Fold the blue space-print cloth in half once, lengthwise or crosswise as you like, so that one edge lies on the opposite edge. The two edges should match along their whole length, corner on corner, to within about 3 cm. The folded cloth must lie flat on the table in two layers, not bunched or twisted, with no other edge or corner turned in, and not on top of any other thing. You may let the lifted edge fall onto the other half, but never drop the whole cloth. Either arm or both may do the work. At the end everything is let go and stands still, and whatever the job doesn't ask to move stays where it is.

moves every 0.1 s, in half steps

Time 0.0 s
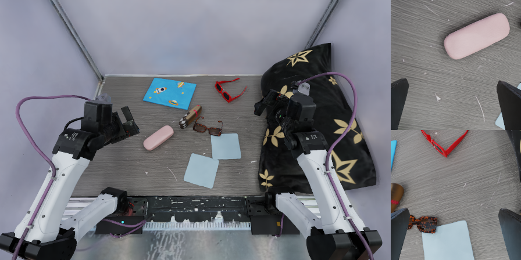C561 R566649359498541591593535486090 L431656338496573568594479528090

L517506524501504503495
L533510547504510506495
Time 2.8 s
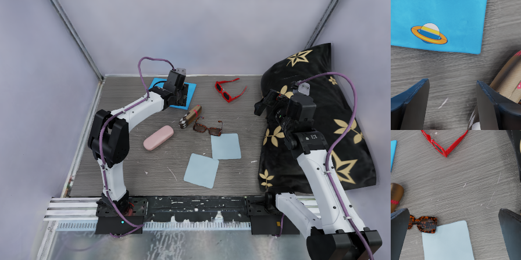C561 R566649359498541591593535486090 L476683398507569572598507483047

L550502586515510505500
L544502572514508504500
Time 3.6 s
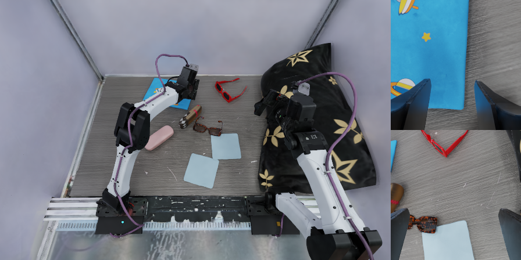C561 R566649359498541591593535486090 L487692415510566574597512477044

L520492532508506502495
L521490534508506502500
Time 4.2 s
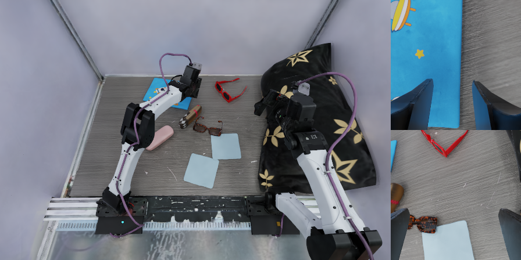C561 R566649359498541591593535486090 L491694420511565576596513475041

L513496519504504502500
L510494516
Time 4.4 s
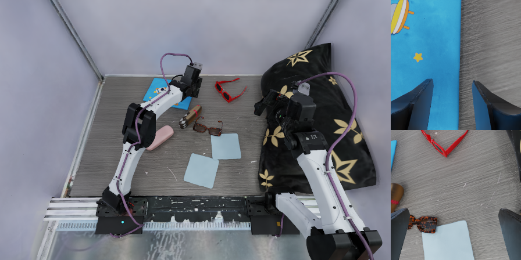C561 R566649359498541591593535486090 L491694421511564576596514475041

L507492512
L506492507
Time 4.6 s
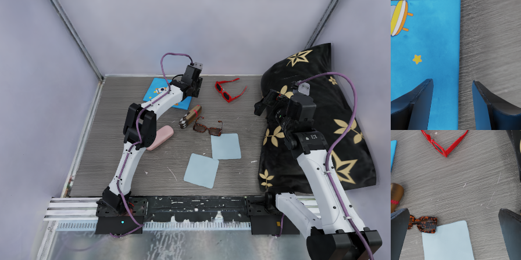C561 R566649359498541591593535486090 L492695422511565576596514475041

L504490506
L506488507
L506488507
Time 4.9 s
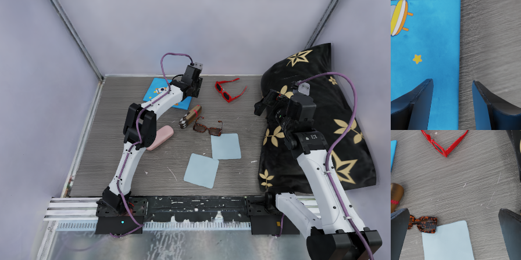C561 R566649359498541591593535486090 L492695422511565576596514475041

L506488507
L504492506
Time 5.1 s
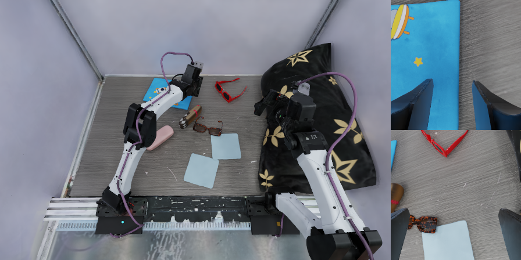C561 R566649359498541591593535486090 L492693422511564576596514474041

hold
hold
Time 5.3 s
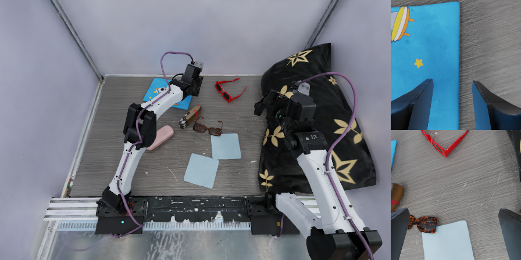C561 R566649359498541591593535486090 L492693423511564576595515474041

hold
hold
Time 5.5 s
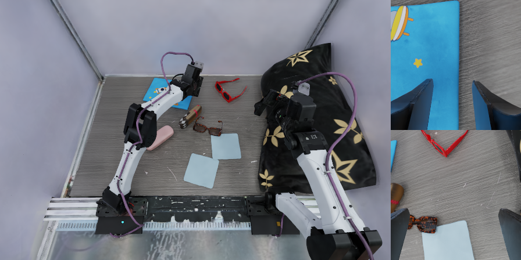C561 R566649359498541591593535486090 L492694422511564576595515474041

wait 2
L497516505
L496538509
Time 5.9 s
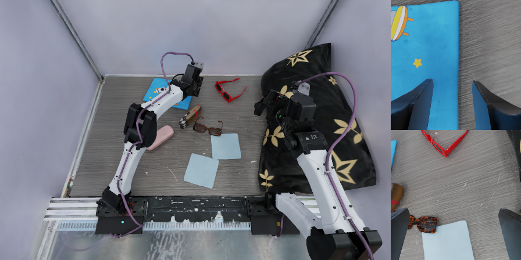C561 R566649359498541591593535486090 L492694423512564576595515473041

L493562514500498500500
L494580513
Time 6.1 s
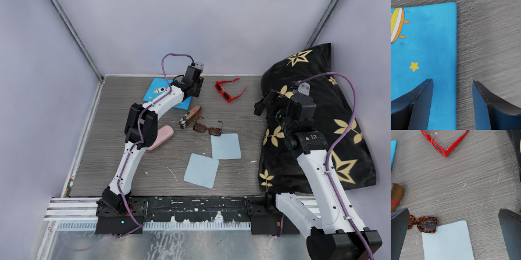C561 R566649359498541591593535486090 L493697424512563577595514473041

L491578509
L489568504
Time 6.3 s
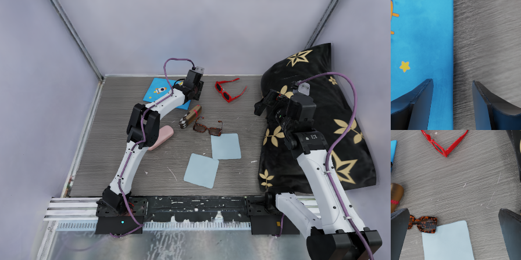C561 R566649359498541591593535486090 L493704423512565575595515473041

L489552504
L488542506
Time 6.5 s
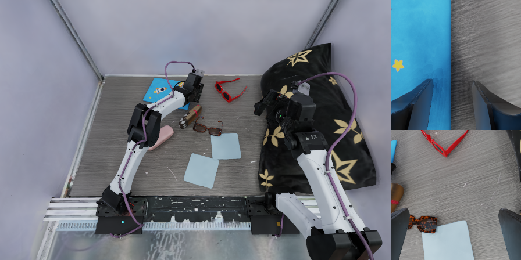C561 R566649359498541591593535486090 L493706423511565575595515473041

L487540505
L488542503
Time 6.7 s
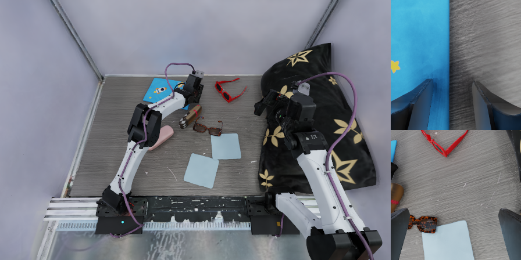C561 R566649359498541591593535486090 L493708423512564576595515473041

L487544500
L486546498
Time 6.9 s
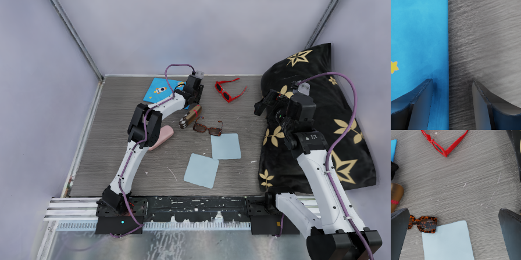C561 R566649359498541591593535486090 L494709424513562577595514473041

L483554494
L480560491496496503500
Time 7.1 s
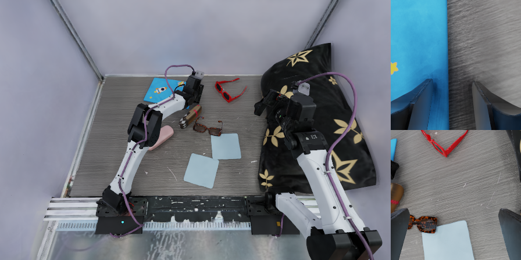C561 R566649359498541591593535486090 L494709425513560579595514473041

L478562485494496504460
L477562483491496505460
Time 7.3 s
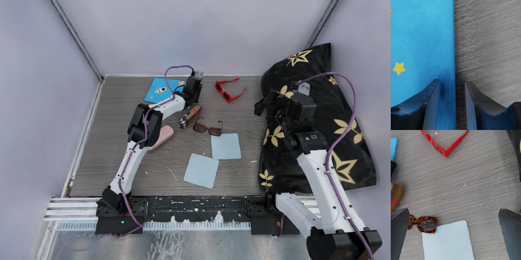C561 R566649359498541591593535486090 L494708426513557581596515475018

L480564477487498505474
L478570472481498507492
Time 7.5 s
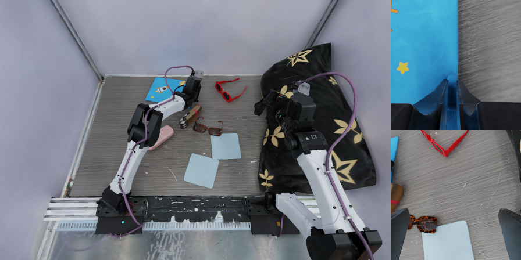C561 R566649359498541591593535486090 L494708427513556582596514475009

L478568472481498507492
L478568472481498507492
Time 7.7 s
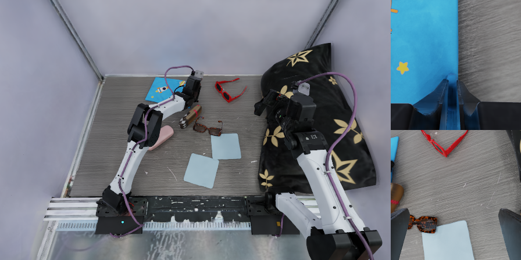C561 R566649359498541591593535486090 L494708427513556582596514475009

L478566472481498507492
L478564472481498507492
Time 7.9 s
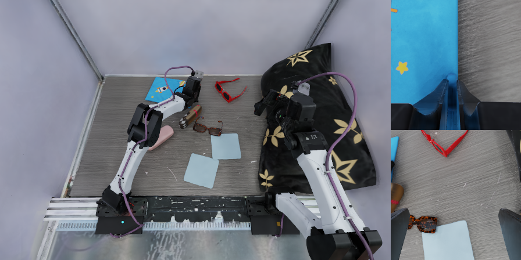C561 R566649359498541591593535486090 L494709427513556582596514475009

L478564472481498507492
L478564472481498507492
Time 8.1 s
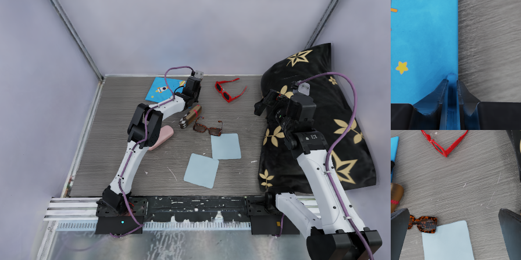C561 R566649359498541591593535486090 L494709427513556582596514475009

L500500500500500500492
hold
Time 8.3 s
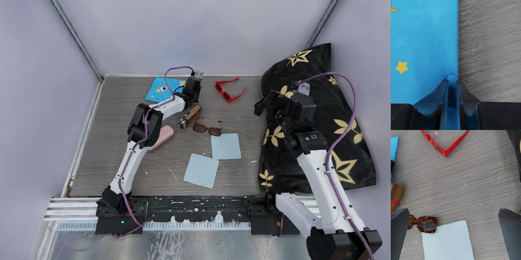C561 R566649359498541591593535486090 L494709427513556582596514475009

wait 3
L499504497
hold
L498504499
L499504497
hold
L498504499
L498504499
L494476499
L489448499
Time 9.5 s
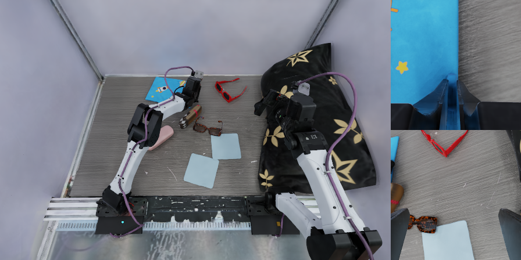C561 R566649359498541591593535486090 L494708427513555582596514475009

L473412505
L456378508
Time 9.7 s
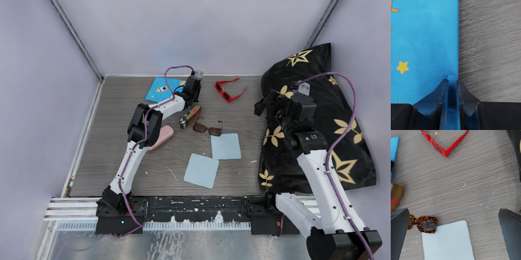C561 R566649359498541591593535486090 L494708427513557581596514475009

L431350516
L438354519508498497492
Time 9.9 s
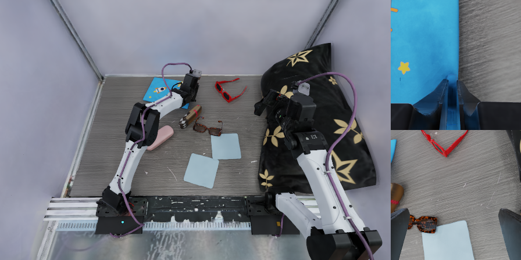C561 R566649359498541591593535486090 L489706425512563577595514473009

L458360524516498494492
L458344529519500493492
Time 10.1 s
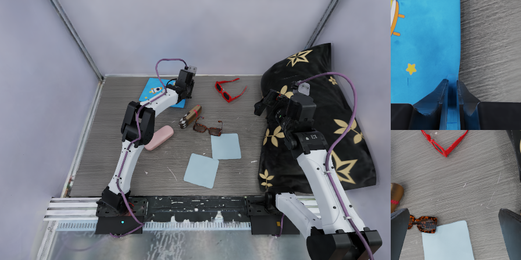C561 R566649359498541591593535486090 L484703426511563577596514475009

L475360524519502493492
L454340527519502493492
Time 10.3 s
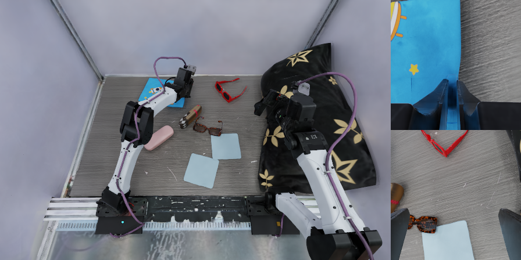C561 R566649359498541591593535486090 L483702426512565575595514473009

L459344529523498493492
L468352529523498493492
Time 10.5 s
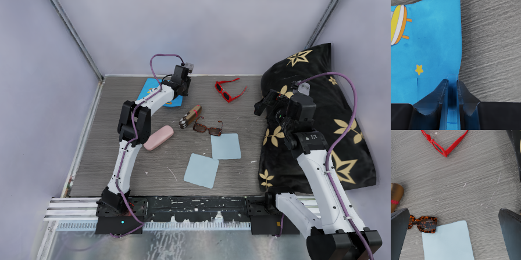C561 R566649359498541591593535486090 L480698427512565575595514473009

L454336531526498492492
L468350525523500493492
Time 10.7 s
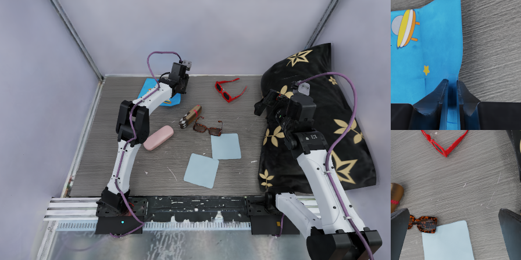C561 R566649359498541591593535486090 L478696428512565575595514473009

L474360523523500493492
L459344527523500493492
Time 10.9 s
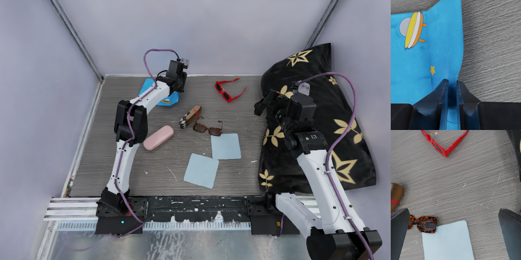C561 R566649359498541591593535486090 L475694429511565575595514474009

L467356522523500493492
L450342525523500493492
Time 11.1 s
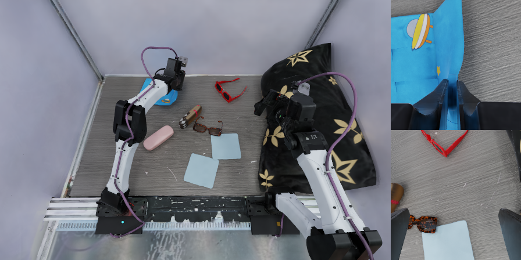C561 R566649359498541591593535486090 L473692429512565575595514473009

L458350522525500494492
L473358520525500494492
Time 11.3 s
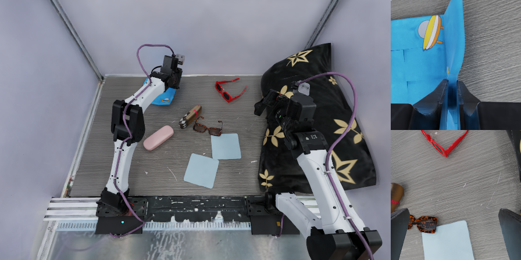C561 R566649359498541591593535486090 L470689430511565575596513474009

L486370515525500494492
L497378512525502494492
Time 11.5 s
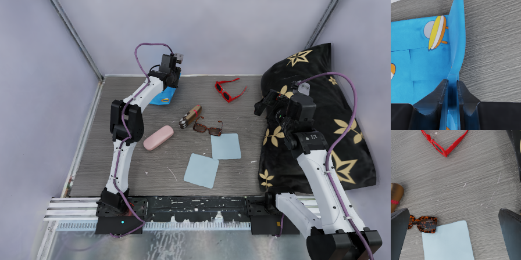C561 R566649359498541591593535486090 L469688430511565575596514474009

L500380513526502492492
L500380513526500492492
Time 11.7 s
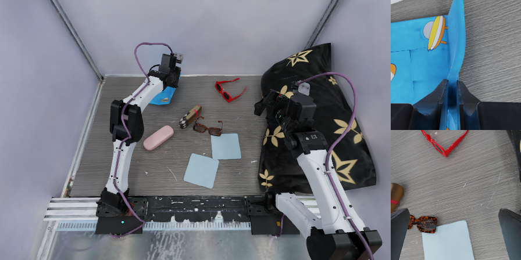C561 R566649359498541591593535486090 L469687430512565575596514474009

L498386513523500493492
L498406513520500494492
